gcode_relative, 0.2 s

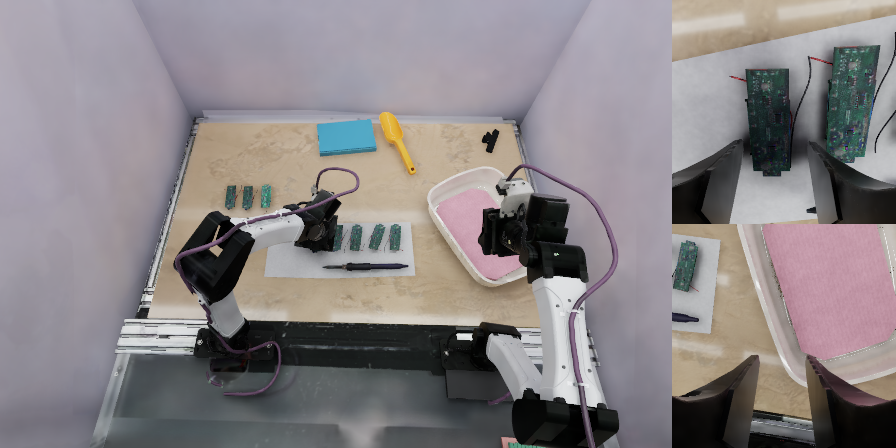R 229 -296 212, 68 13 -72, 19 -98 0, 39. L 286 120 20, 41 -3 -91, -11 -99 -1, 53. Camera -163 24 977, 47 4 -88, 5 -100 -2

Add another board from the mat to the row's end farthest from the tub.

T1 G91 G1 X0.0 Y0.0 Z0.0 A0.0 B0.0 C0.0 S40.2
T2 G91 G1 X0.0 Y0.0 Z0.0 A0.0 B0.0 C0.0 S53.8
